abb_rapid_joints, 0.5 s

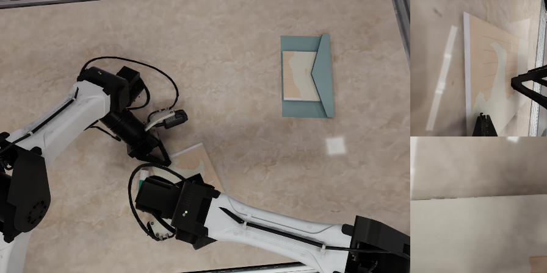R joints 68 134 108 -61 1 -41, 178 23 15, 3 2 -100, 95 31 3, 91. L joints -28 146 112 -77 52 42, 295 88 13, -58 -57 -58, -58 -21 78, 0. Camera 156 -6 752, 25 0 -97, -9 -100 -2
T_ROB_R: MoveAbsJ [67.6,133.9,107.6,-61.3,1.0,-40.8], vmax, fine, tool0;
T_ROB_R: g_MoveTo 90.6;
T_ROB_L: MoveAbsJ [-28.3,146.4,111.7,-77.1,51.6,42.2], vmax, fine, tool0;
T_ROB_L: g_MoveTo 0.0;

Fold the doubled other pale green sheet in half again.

T_ROB_R: MoveAbsJ [67.1,133.2,107.8,-60.1,2.0,-41.2], vmax, fine, tool0;
T_ROB_R: g_MoveTo 90.4;
T_ROB_L: MoveAbsJ [-28.6,147.7,110.8,-75.0,47.7,41.8], vmax, fine, tool0;
